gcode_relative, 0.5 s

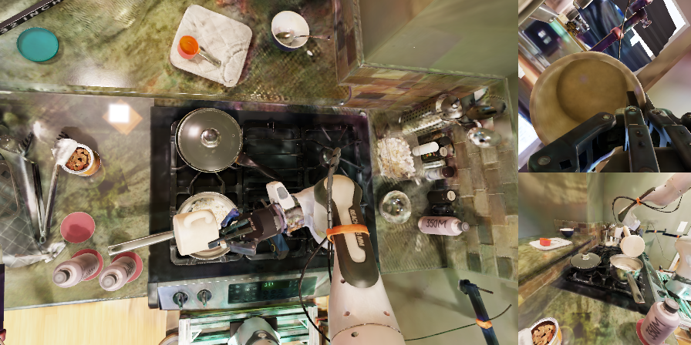R 371 174 269, -32 95 3, -73 -27 63, 8. Camera 444 216 929, 13 -23 -96, -1 -97 23

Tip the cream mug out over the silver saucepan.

G91 G1 X0.2 Y-0.4 Z0.3 A0.0 B0.0 C0.0 S0.2
